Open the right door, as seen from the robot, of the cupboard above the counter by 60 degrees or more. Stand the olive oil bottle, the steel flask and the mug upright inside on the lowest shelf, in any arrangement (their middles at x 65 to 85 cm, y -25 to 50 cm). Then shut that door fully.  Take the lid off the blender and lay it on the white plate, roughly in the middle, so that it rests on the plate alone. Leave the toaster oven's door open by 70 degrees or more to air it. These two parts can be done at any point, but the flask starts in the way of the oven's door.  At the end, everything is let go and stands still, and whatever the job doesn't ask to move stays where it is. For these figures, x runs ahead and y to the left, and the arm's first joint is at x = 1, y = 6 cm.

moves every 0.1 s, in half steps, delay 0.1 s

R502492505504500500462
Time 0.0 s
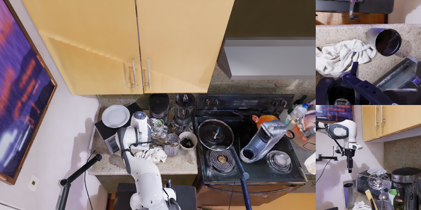C552 R460801394484598492401484501082e496726282

R505482509509502499462
R512456522522502498466
R522430535536504497475
R531404545548506494484
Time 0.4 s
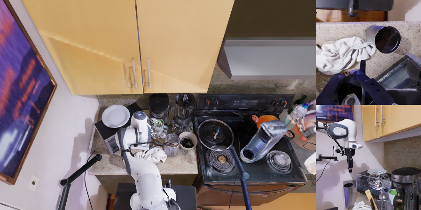C552 R461796397484599501401484500049e497728278

R538388548555506492493
R542380550558508491500
R544380551560508492500
R543380552558508491500
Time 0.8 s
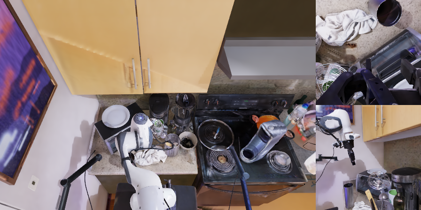C552 R465780405486595529401486499046e497733270

R544382555558508491500
R544382555558508489500
R544382555557506489500
R544384555557506489500
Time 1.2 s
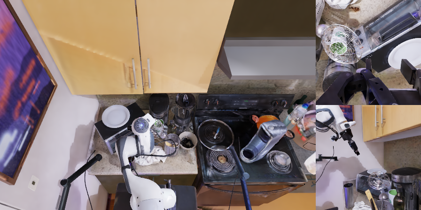C552 R470761414489583555401488499046e496738263

R547384554557506487500
R547386554557506487500
R547386554555506486500
R545384553555504486500
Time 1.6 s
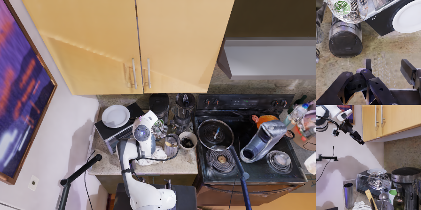C552 R476744423493564576400491499046e494740261

R544384555555504486500
R544382555555504486500
R546382556555504488500
R547382560555504488500
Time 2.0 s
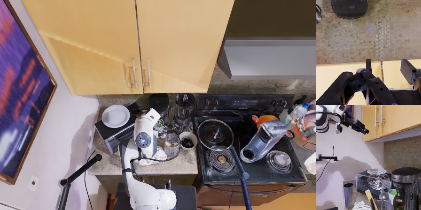C552 R481725430497540592400495499046e492739262

R548382563554502490500
R537418548536502491500
R526454532521502491500
R514476519509502493500
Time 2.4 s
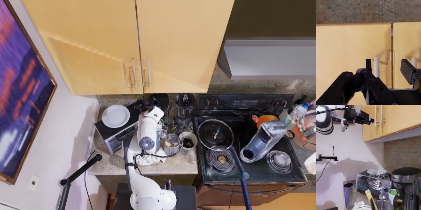C552 R485715436498523597400497498046e491736265

R509480510505502493500
R510482506504502495500
R510482506504502495500
R508486506
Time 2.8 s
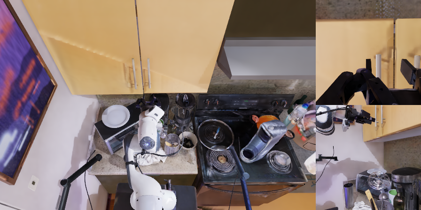C552 R485714436499521598400499499046e491735266

R507490505
R502496505
hold
hold
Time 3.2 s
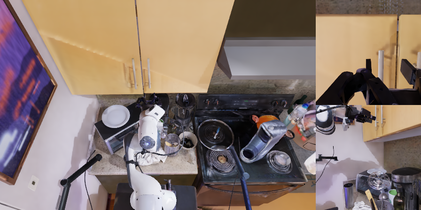C552 R486713437499521598400500499046e490735267

hold
hold
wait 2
R499502528
R498502558
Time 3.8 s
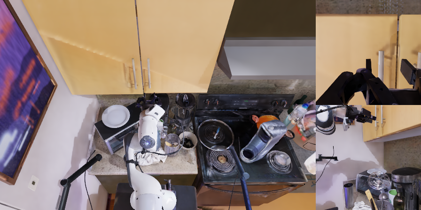C552 R486713438499520598400500499046e490733269

R499504566
R498504588
R498504599
R498500584
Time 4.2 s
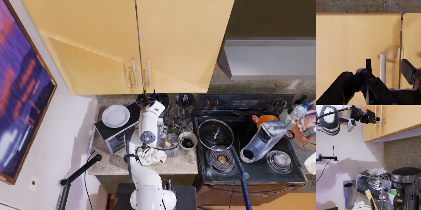C552 R486714447499521598400500499046e490729276

R497498559
R497496533
R497492514501500498460
R496492500501500498460
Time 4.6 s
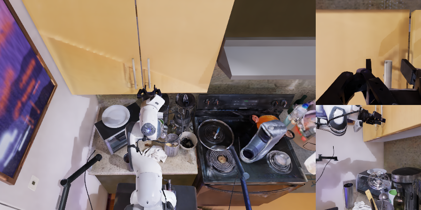C552 R486714455499521598400500499043e490725283

R496494498501500498460
R497496497500500500467
R499500497500500500476
R499500497498500499485
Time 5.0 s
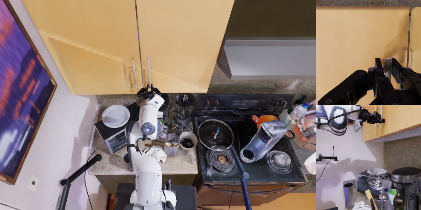C552 R486714455499521598400500499013e490725284

R501500498500500500488
R501500498500500500488
R501500498500500500488
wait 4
R503500486498498499490
R505500476496496500490
R511500446494488500490
R516502420490482498490
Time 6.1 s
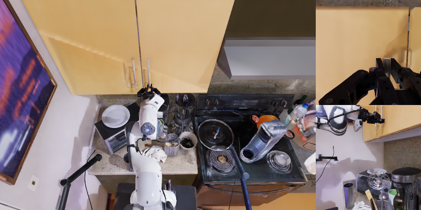C552 R486714454498522598400500498013e492727281

R519502402489478500490
R527502388489476500490
R533500384489474500490
R535500384491474501490
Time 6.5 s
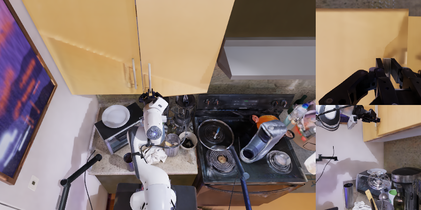C552 R488714439488529595401501487013e503734271

R539500389491474501490
R544500393494474500490
R546500398494474500490
R551500402494474500490
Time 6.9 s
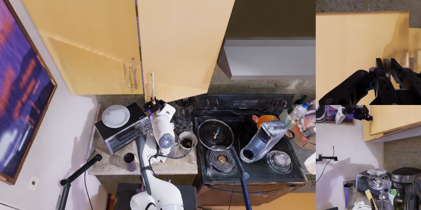C552 R493714424478535591403501476013e513745260

R554498405494474500490
R556498411494474500490
R558498416492474499490
R561498421492476499490
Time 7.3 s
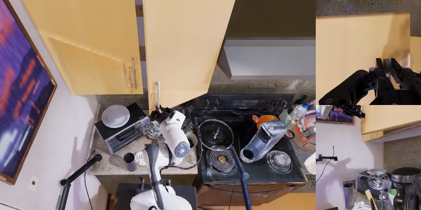C552 R501714410470539587406501467013e520755254

R558498427492476499490
R561498432494476500490
R563498435494476498490
R565498438494474498490
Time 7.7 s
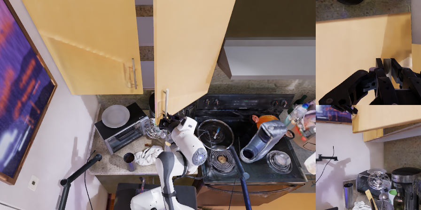C552 R511714398463542583409500459013e524762251

R567498441494474498490
R569498444493474497490
R570498447493476497490
R573498450493476497490
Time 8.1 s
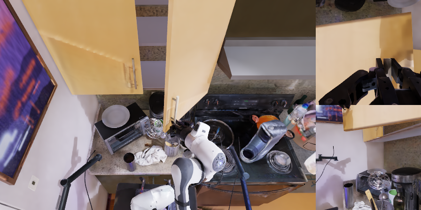C552 R522714388456545578413500451013e528765251

R576498453493476495490
R577498456493476495490
R580498459495476496490
R581498460495476496490
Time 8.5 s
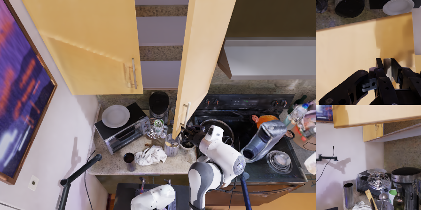C552 R533714382452548573417500445013e532766253

R582496463495476496490
R585496466494476498490
R588498469494476498490
R589496472494476498490
